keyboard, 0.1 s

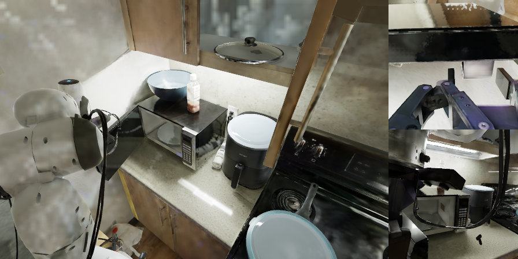R -521 644 714, -13 99 5, -33 0 -94, 55. Camera 883, 0 61 80, 100 0 0

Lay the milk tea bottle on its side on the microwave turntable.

> d10 r21 w4 i1 e1 x1
